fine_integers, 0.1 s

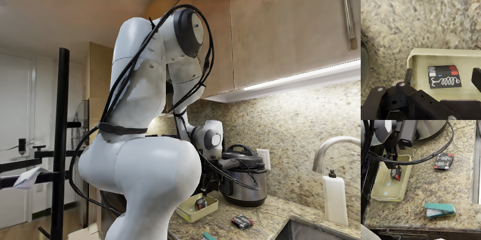R 427 206 93, -1 10 -99, -100 -3 1, 78. Camera -100 -287 404, 59 80 6, 81 -59 -4
42705,20629,9336,-22013,21462,1187,7836

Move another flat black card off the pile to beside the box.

43635,16265,8962,-22058,21875,792,7860
